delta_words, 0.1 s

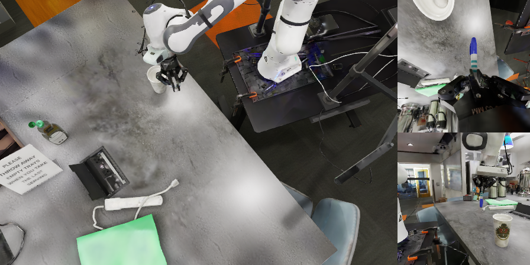R -83 1165 564, 19 88 -43, 98 -14 15, 16. Camera 1429, 1 95 30, 100 -1 0

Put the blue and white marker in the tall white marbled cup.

R left 34 up 20 away 18 tipnear 10 ccw 5 close 16
